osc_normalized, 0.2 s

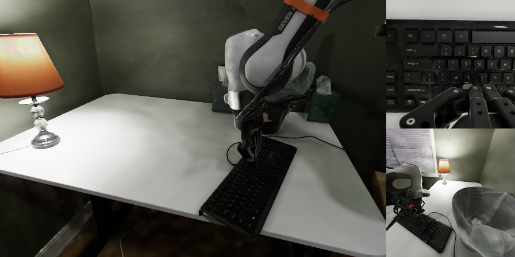R 429 -60 53, -21 3 -98, 6 100 2, 0. Camera 321 500 420, 42 -80 -43, -88 -47 1

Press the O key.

[0.000, 0.002, 0.000, 0.000, 0.000, 0.000, 1.00]
